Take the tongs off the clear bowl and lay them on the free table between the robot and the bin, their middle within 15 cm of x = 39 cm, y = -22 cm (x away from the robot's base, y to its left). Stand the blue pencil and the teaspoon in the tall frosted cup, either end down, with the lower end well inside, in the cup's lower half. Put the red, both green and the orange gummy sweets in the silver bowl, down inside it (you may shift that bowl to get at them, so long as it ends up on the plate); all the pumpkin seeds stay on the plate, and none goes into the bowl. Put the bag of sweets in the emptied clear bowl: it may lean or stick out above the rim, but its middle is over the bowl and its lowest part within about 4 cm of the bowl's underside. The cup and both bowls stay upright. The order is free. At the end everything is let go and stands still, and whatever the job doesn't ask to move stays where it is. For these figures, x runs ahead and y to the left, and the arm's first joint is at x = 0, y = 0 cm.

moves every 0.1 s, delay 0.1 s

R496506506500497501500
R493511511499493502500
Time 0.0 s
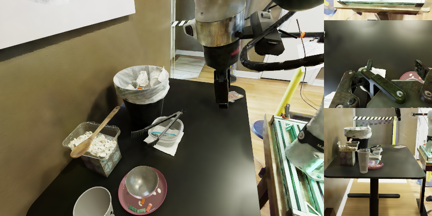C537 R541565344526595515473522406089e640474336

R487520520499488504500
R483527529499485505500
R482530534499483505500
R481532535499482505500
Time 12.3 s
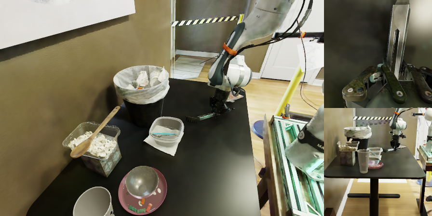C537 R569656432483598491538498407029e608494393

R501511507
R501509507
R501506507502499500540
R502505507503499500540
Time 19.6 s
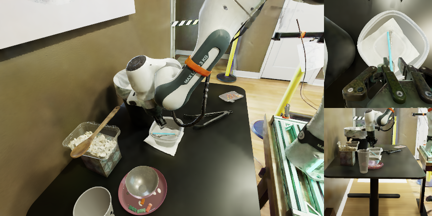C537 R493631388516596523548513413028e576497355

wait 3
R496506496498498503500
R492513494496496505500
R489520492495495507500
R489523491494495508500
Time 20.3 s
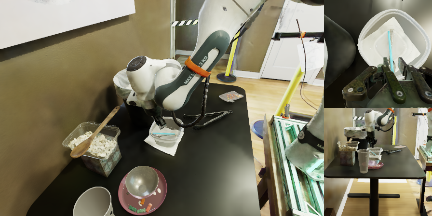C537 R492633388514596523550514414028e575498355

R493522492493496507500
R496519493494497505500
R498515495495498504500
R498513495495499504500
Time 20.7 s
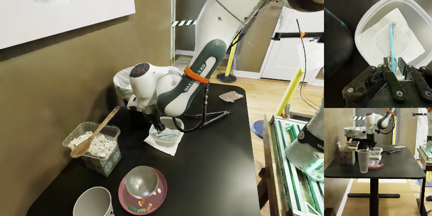C537 R490638387510597522552514415028e573500356

R498512494495499503500
R498510495496499503500
R498508495496499503500
R497506495496499503500
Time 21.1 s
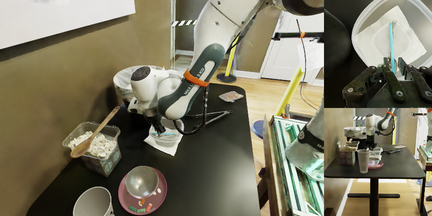C537 R490641387510597521552513416028e572501356

R497505496496499503500
R497504496496500503500
R497504496496500503500
R496504496496500503500
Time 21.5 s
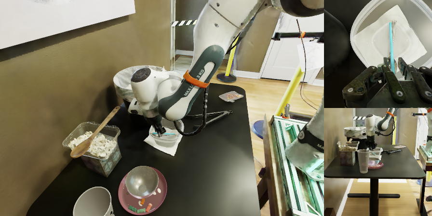C537 R491642387510597521552513416028e572502356

R496504496496500504500
R496504496496500504500
R496504496496500503500
R497504496496500503500
R497504496496500503472
R498503497497500503472
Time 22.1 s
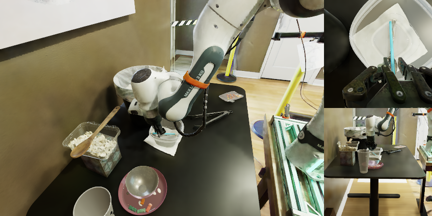C537 R490643386509597521552513416026e572502356

R500502497497500502475
R502501497498500501486
R502500497499499500493
R503500497499499500493
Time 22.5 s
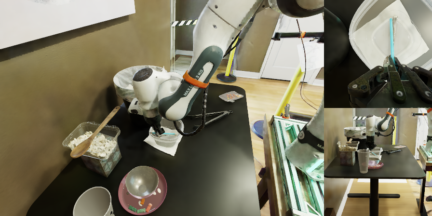C537 R489644387507598519552512415007e572503358

R503500497499500500493
R503500497
R503500497
R503500497
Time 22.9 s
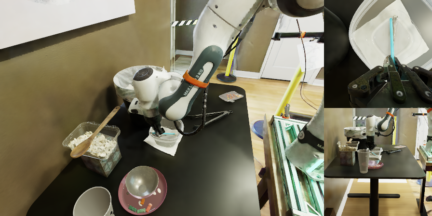C537 R489644386507598518552512415007e572502358

R503500498
R502500498
hold
hold
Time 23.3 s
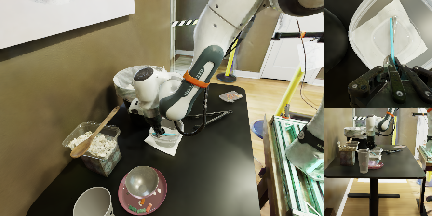C537 R489644386507598517552512415007e572502358

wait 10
R504488500
R506476500
R503454495500500501493
R498435491498500503493
R489424478495500508493
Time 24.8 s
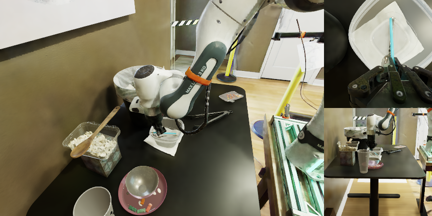C537 R490639384507598517551511415007e575499357

R483423467492499511493
R482429462491499512493
R483436461491499512493
R485447466492499511493
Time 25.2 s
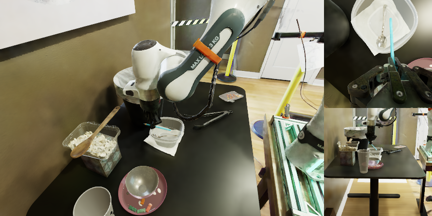C537 R484617372495600507549509413007e585489355

R485454471493499511493
R484460474493499511493
R482463474494499512493
R479464473494499512493
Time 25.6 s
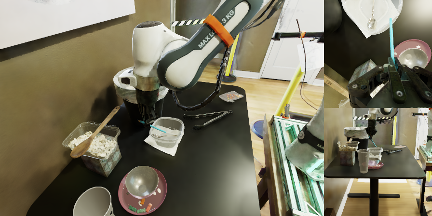C537 R480607362487599500548506413007e592485353

R478465472494499512493
R477466471495499511493
R477467471496500510493
R476469470496500510493
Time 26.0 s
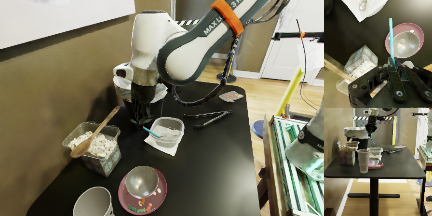C537 R475598352478597493548504412007e595483351

R474470468496500510493
R472471466496500510493
R470472464496501510493
R468473463495501509493
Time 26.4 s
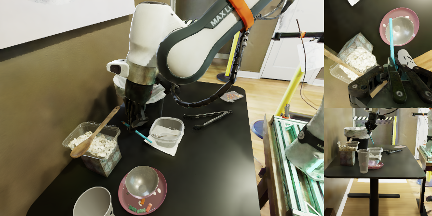C537 R471592341471595488548503413007e596482349

R467474462495502509493
R465476461495502509493
R464478461495502509493
R462482459495501509493
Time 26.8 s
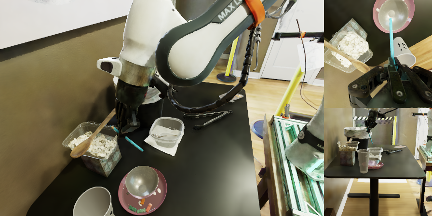C537 R466587330465592484548503412007e596482347

R461485459494501509493
R460487458494502509493
R459489458495502508493
R458490458495502508493
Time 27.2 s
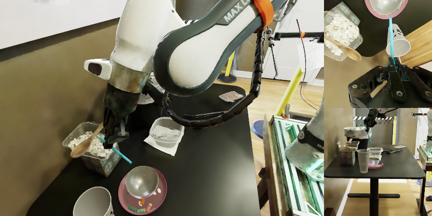C537 R459583316459589479547501412007e593484345

R459491458496501508493
R464493471497501506493
R466495475498501506493
R467495479499501506493
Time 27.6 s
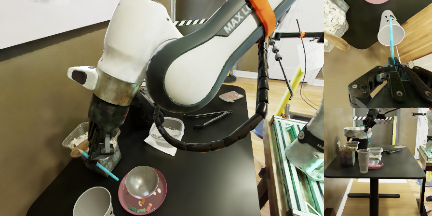C537 R454582305456586475547499412007e589486343

R468494479499501506493
R471495482500501505493
R472495484500501505493
R474495488500501505493
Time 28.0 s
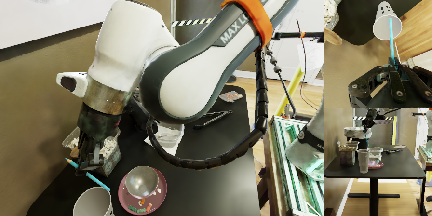C537 R451582298454585473547498412007e586488342

R475495491501501505493
R476495492501501505493
R476495492501501505493
R477496492501501505493
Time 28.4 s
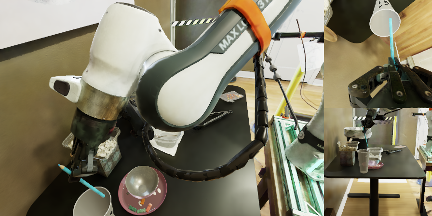C537 R449582296453584473547497412007e584489341

R477496493501501505493
R479496496501501504493
R480496498501501504493
R481495500502501504493
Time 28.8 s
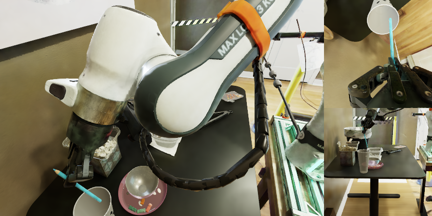C537 R448582293452583472547497412007e583490341

R482495500502501504493
R482495500502501504493
R482495500502501504493
R485496500501500503493
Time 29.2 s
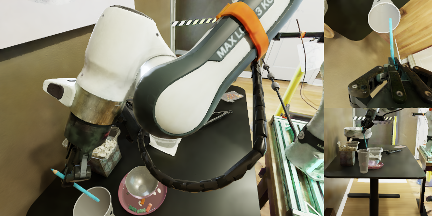C537 R446582293451583473546498411007e582491340

R489498500
R494499501
R497500501
hold
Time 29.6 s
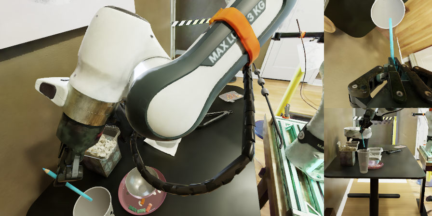C537 R442581293449582473546500411007e580492340

R502499500
R502499500
R503499500
R502499500
R502499500
R502499500
R502499500
R502499500
R502510500
R503520500
R503534501
R502545501
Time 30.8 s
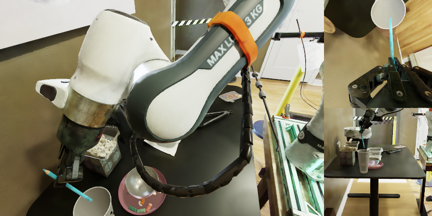C537 R443584293449582473546500411007e579494340

R501550501
R500552500
R499550500
R499549501
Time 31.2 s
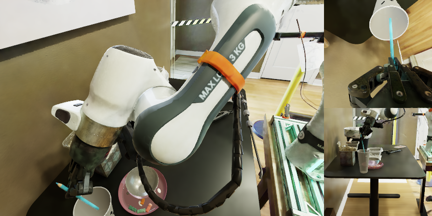C537 R443598293450582473546499411007e574498340

R499547501
R499544502
R499532502
R499527502
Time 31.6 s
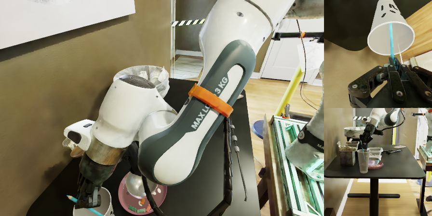C537 R444611293450582473546499411007e570504340

R499522502
R498520502
R498519502
R498517502
